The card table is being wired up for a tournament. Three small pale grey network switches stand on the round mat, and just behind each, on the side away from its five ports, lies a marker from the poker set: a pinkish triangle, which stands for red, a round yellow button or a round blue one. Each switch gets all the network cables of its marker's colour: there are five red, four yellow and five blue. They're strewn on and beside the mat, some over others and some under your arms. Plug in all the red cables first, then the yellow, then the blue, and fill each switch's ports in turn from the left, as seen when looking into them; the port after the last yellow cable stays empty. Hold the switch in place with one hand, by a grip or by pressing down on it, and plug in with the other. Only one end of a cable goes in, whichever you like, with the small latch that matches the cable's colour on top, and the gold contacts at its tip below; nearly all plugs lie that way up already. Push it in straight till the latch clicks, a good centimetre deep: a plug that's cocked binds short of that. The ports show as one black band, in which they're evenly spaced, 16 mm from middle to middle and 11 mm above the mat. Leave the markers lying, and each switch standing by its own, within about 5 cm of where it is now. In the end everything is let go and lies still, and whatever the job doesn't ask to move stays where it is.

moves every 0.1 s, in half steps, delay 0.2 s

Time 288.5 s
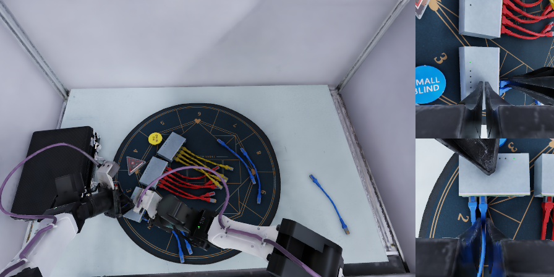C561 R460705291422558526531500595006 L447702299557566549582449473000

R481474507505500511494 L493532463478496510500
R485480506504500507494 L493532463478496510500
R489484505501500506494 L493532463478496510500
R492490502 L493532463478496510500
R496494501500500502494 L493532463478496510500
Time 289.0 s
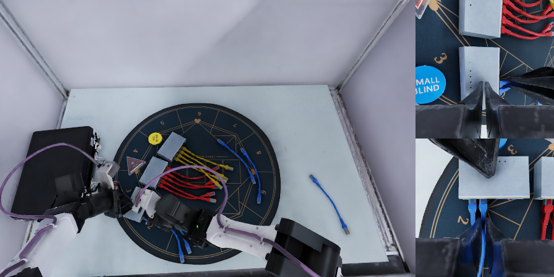C561 R459705291423558526531500595006 L447702299557566549582449473000

R498498500 L493532463478496510500
R500502500500500500494 L493532463478496510500
L493532463478496510500
L493532463478496510500
L493532463478496510500
L493532463478496510500
L493532463478496510500
L493532463478496510500
L493532463478496510500
L493532463478496510500
R502500500500500500514 L493532463478496510500
R502500500500500500506 L493532463478496510500
R507494496500500500505 L493532463478496510500
R511488495 L493532463478496510500
R515444494 L493532463478496510500
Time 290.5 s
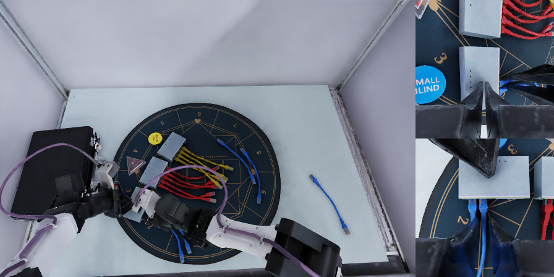C561 R460705291423558526531500595012 L447702299557566549582449473000

R519402493 L493532463478496510500
R537370510500502500500 L493532463478496510500
R548338530501504506500 L493532463478496510500
R538360530504504509500 L493532463478496510500
R552410545501506506500 L493532463478496510500
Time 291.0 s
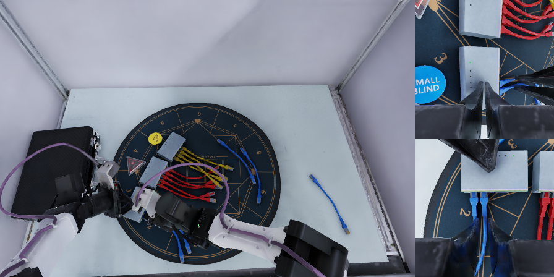C561 R462696290424560525532500595012 L447702299557566549582449473000

R564462551500506500500 L493532463478496510500
R573492556497506497500 L493532463478496510500
R583494562499508496500 L493532463478496510500
R586492559500508498500 L493532463478496510500
R583484552500506500500 L493532463478496510500
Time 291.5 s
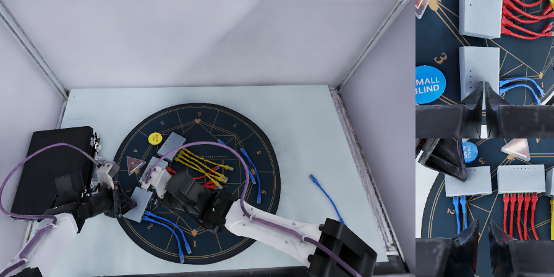C561 R470687302425558531538500592012 L447702299557566549582449473000

R578480551502504501500 L493532463478496510500
R576480552503504503500 L493532463478496510500
R577482554503504503500 L493532463478496510500
R577484554503502503500 L493532463478496510500
R573480554503502503500 L493532463478496510500
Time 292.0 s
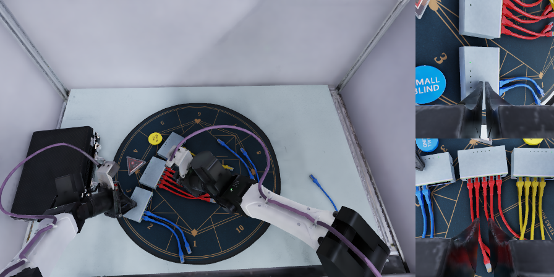C561 R485689316429560537547501588012 L447702299557566549582449473000

R570478553503502505500 L493532463478496510500
R570480551503502503500 L493532463478496510500
R570482551503502503500 L493532463478496510500
R570484553503502503500 L493532463478496510500
R569486555503504503500 L493532463478496510500
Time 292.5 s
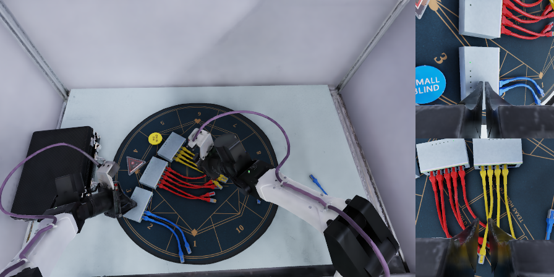C561 R498689330432559543553501584012 L447702299558566549581449473000

R567488556502504501500 L493532463478496510500
R563490557502502501500 L493532463478496510500
R562498559500502502500 L493532463478496510500
R562508559499504502500 L493532463478496510500
R560518551498504500500 L493532463478496510500
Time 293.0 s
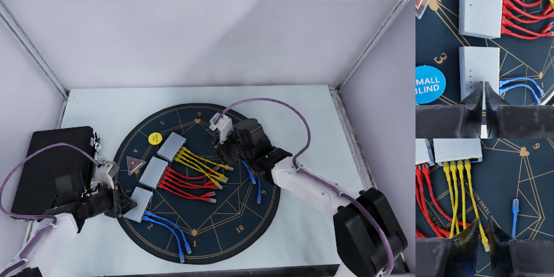C561 R512687343434557549560499580012 L447702299557566549581449473000

R541514533 L493532463478496510500
R523522517 L493532463478496510500
R508524506500494502500 L493532463478496510500
R503530503500494502500 L493532463478496510500
R503530503500494502500 L493532463478496510500
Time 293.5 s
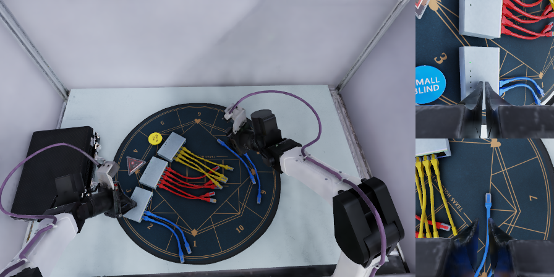C561 R520692350437559551564500577012 L447702299558566549581449473000

R505526503503494503500 L493532463478496510500
R506522501503494503500 L493532463478496510500
R508522500503494503500 L493532463478496510500
R509526496 L493532463478496510500
R511532493 L493532463478496510500
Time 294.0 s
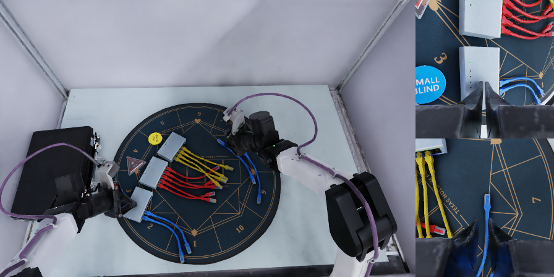C561 R520696352437558552563500578012 L447702299558566549581449473000

R510532491 L493532463478496510500
R510526489 L493532463478496510500
R508518490 L493532463478496510500
R507514488 L493532463478496510500
R507514488 L493532463478496510500
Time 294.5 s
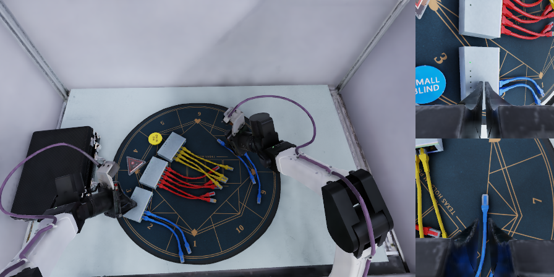C561 R520699353436557552563500578012 L447702299558566549581449473000

R507514488 L493532463478496510500
R509514487 L493532463478496510500
R507512488 L493532463478496510500
R505506495 L493532463478496510500
L493532463478496510500
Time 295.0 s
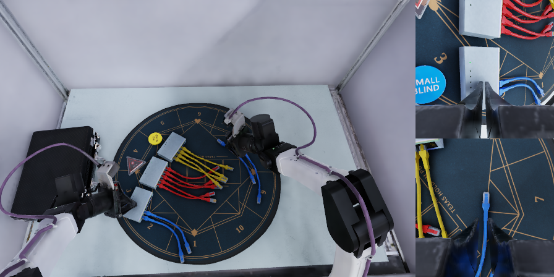C561 R521700352436558550562501579012 L447702299558566549581449473000

R498496500 L493532463478496510500
L493532463478496510500
L493532463478496510500
L493532463478496510500
L493532463478496510500
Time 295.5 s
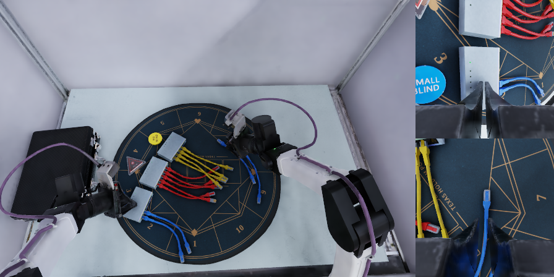C561 R521701352435557550561501579012 L447702299558566549581449473000

R497508505500502498516 L493532463478496510500
R494514510500502498516 L493532463478496510500
R493518512500502498512 L493532463478496510500
R493522512 L493532463478496510500
R493516514 L493532463478496510500
R494508516 L493532463478496510500
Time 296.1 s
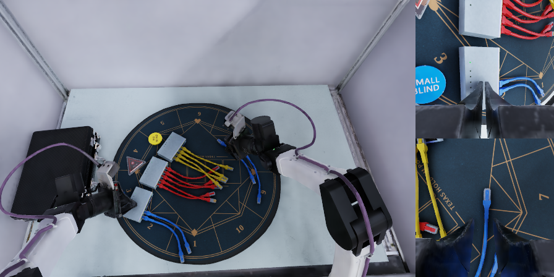C561 R521703351435558549561501579027 L447702299558566549581449473000

R494506516 L493532463478496510500
R493508514 L493532463478496510500
R495508512 L493532463478496510500
R496506509 L493532463478496510500
R496504507 L493532463478496510500
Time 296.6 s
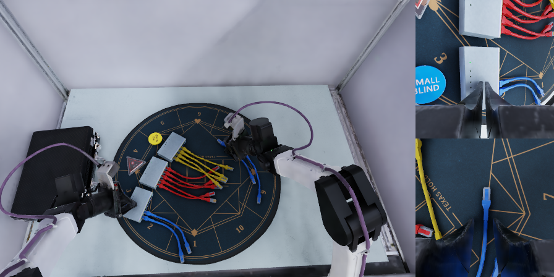C561 R521706352435558549561501579027 L447702299558566549581449473000

R497504505 L493532463478496510500
R497504505 L493532463478496510500
R499504504 L493532463478496510500
R501502504 L493532463478496510500
R501502504 L493532463478496510500
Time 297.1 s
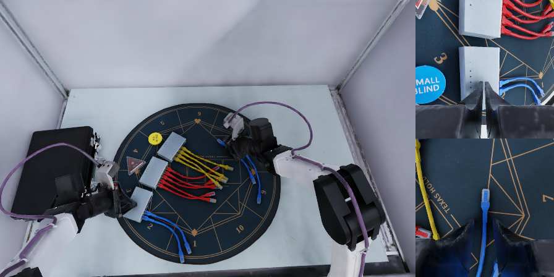C561 R520706353435557550561501579027 L447702299558566549581449473000

R501502504 L493532463478496510500
R501502504 L493532463478496510500
L493532463478496510500
L493532463478496510500
L493532463478496510500
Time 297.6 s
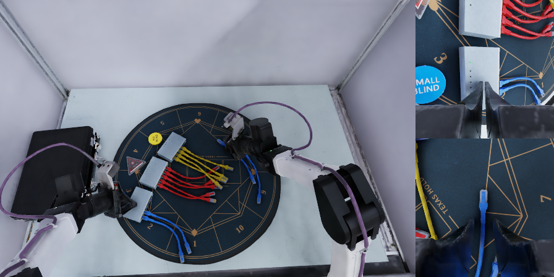C561 R521706354436557551562500579027 L447702299558566549581449473000

R501502496 L493532463478496510500
R501502496 L493532463478496510500
R501502496 L493532463478496510500
R501502496 L493532463478496510500
R501502496 L493532463478496510500
R501502496 L493532463478496510500
R501502496 L493532463478496510500
R501502496 L493532463478496510500
R501502496 L493532463478496510500
R501502496 L493532463478496510500
R501502496 L494532465478496510500
L493532463478496510500
R501502496 L493532463478496510500
R501502498498500500472 L491532463478496510500
R501502498498500500472 L493532463478496510500
R501502496498500500482 L493532463478496510500
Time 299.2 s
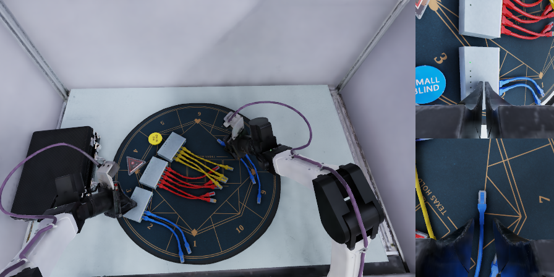C561 R521706354436557551562499579022 L447702299558566549581449473000

R501502496498500500495 L493532463478496510500
R499502496498500500495 L493532463478496510500
R499502496498500500495 L493532463478496510500
R501502496 L493532463478496510500
L493532463478496510500
L493532463478496510500
L493532463478496510500
R501488498 L493532463478496510500
R501472498 L493532463478496510500
R500428498 L493532463478496510500
R500384498 L493532463478496510500
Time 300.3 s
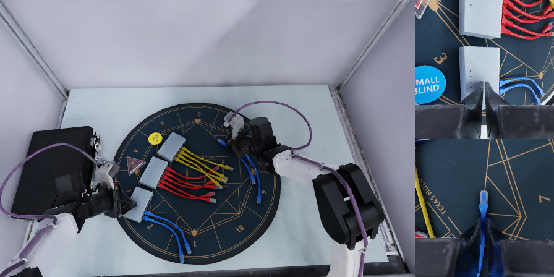C561 R521706354436558551562500578006 L447702299558566549581449473000

R497340503 L493532463478496510500
R492346518512498505495 L493532463478496510500
R488322526519498510495 L493532463478496510500
R489320521519498510495 L493532463478496510500
R490358517516498506495 L493532463478496510500
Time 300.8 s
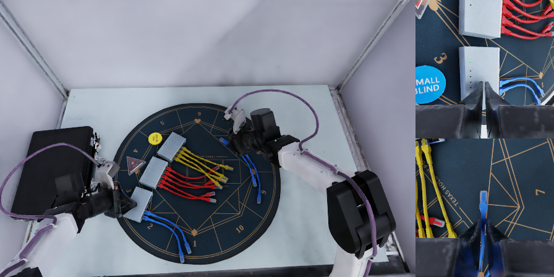C561 R522695351438564546562504578006 L447702299558566549581449473000

R487340515516498508495 L493532463478496510500
R474344486518494508495 L493532463478496510500
R460340460518490508495 L493532463478496510500
R462364460519490510495 L493532463478496510500
R451388452521488509495 L493532463478496510500
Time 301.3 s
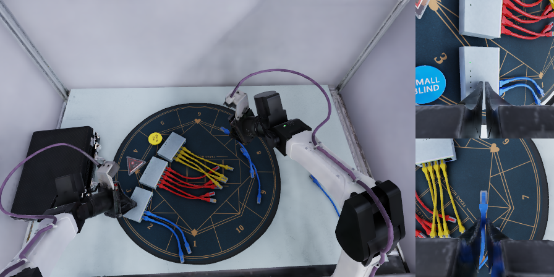C561 R521677349438565544562505579006 L447702299558566549581449473000

R452416454521490509495 L493532463478496510500
R450440444519490510495 L493532463478496510500
R446454431518488508495 L493532463478496510500
R444454431519488510495 L493532463478496510500
R442446440523490511495 L493532463478496510500
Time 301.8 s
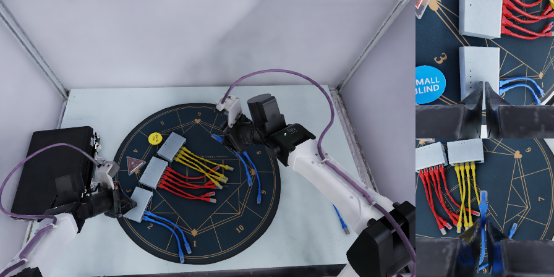C561 R513670334434565538554506584006 L447702299558566549581449473000

R457440473524494515495 L493532463478496510500
R455440474527494516495 L493532463478496510500
R452442470525494517495 L493532463478496510500
R446448453524492515495 L493532463478496510500
R435444442525490517495 L493532463478496510500
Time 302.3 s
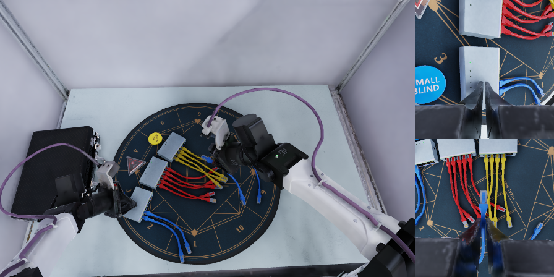C561 R507671321433566533549506587006 L447702299558566549581449473000

R433442442525490517495 L493532463478496510500
R437444445523492519495 L493532463478496510500
R451444475523496519495 L493532463478496510500
R453446474521496520495 L493532463478496510500
R447446469521496520495 L493532463478496510500
